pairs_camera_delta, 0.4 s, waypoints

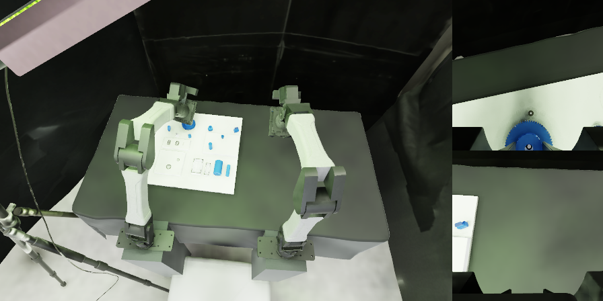R 198 -56 947, 2 2 100, 100 6 -2, 40. L -173 -130 1119, 19 -8 98, 94 29 -16, 30. Camera 932, 1 -52 -86

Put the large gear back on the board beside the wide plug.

R: position x=+0 y=+0 z=+0 grip=-1 | L: position x=+41 y=-26 z=-39 rotation rx=+0.7 ry=+0.1 rz=-0.1 grip=-30
